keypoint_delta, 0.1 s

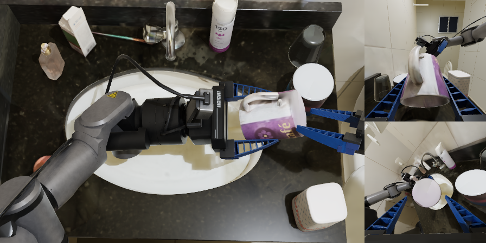R 220 818 264, -90 30 32, 43 72 54, 100. L 156 850 281, 97 -23 -1, -2 -3 -100, 82. Camera 984, 0 95 31, 100 0 0

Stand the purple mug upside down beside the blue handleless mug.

R500500500498497497502504502 L499497502501498519499496481
